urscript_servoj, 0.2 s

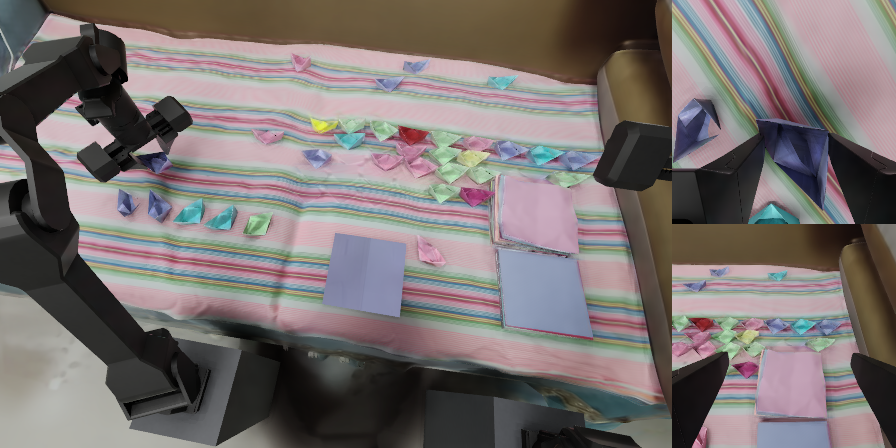R joints 0 69 73 -44 -1 0, 349 -277 289, 77 2 -64, 1 -100 -2, 86. L joints 23 115 90 -56 -5 -32, 377 459 70, 11 15 -98, 82 -57 1, 43. Camera 52 45 600, 42 7 -91, 17 -99 0
servoj([-0.0048, 1.2070, 1.2813, -0.7688, -0.0197, 0.0084]) # right
rq_move(0) # right
servoj([0.4033, 2.0150, 1.5782, -0.9777, -0.0942, -0.5516]) # left
rq_move(128) # left

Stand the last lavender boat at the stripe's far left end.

servoj([0.6116, 2.0518, 1.6277, -1.0153, -0.1300, -0.7840]) # left
rq_move(129) # left
